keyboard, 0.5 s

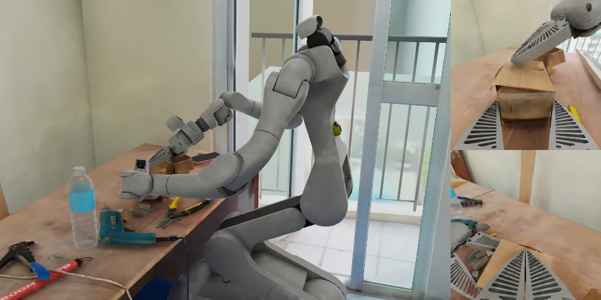R -286 734 1835, -79 56 -24, -29 0 96, 0. L -273 805 1773, 3 46 88, 100 0 -3, 100. Base. Camera 845, 0 34 94, 100 0 0

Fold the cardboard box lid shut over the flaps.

R> d2 f5 s5 L> x4
